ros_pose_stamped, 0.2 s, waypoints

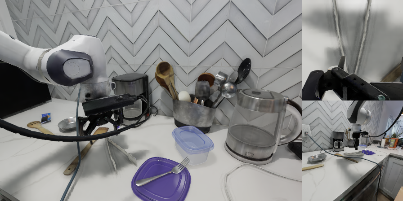R 534 -28 85, -2 -2 -100, -91 41 1, 87. Camera 245 -421 405, 78 51 -36, 53 -85 -3
pose: {position: {x: 0.5336, y: -0.0281, z: 0.0854}, orientation: {x: 0.544, y: -0.839, z: 0.003, w: 0.011}}
gripper: {position: 0.0870}

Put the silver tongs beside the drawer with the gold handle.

pose: {position: {x: 0.5499, y: -0.0232, z: 0.0810}, orientation: {x: 0.552, y: -0.834, z: -0.001, w: -0.001}}
